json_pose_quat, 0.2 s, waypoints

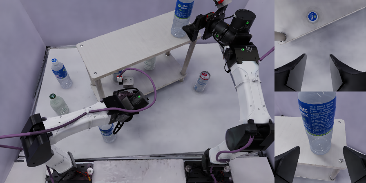R 447 -218 441, 83 55 -8, 55 -84 -3, 84. L 245 48 163, 74 1 -68, 3 -100 2, 43. Camera -169 14 942, 53 -1 -85, -2 -100 0
{"right": {"position": [0.447, -0.218, 0.441], "rotation": [0.204, -0.705, -0.202, -0.649], "gripper": 0.084}, "left": {"position": [0.245, 0.048, 0.163], "rotation": [0.003, 0.915, 0.018, 0.403], "gripper": 0.043}}

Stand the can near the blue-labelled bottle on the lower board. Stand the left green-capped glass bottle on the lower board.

{"right": {"position": [0.435, -0.234, 0.426], "rotation": [0.187, -0.707, -0.199, -0.652]}, "left": {"position": [0.230, 0.074, 0.194], "rotation": [-0.026, 0.895, -0.033, 0.443], "gripper": 0.044}}
